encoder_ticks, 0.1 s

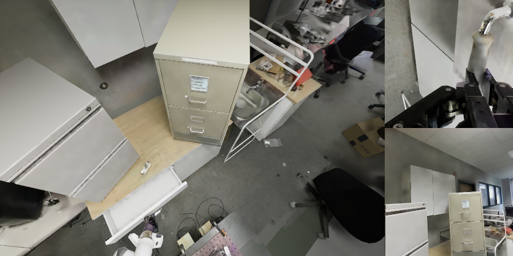R joints 82 70 -31 -111 130 195 30, 463 184 -78, 55 -34 -76, 82 7 57, 12. Camera 284 -8 1178, 42 -28 -86, -55 -83 0
2986,2846,1697,780,3532,4265,2394,12

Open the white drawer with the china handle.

3022,2818,1701,721,3551,4226,2400,0
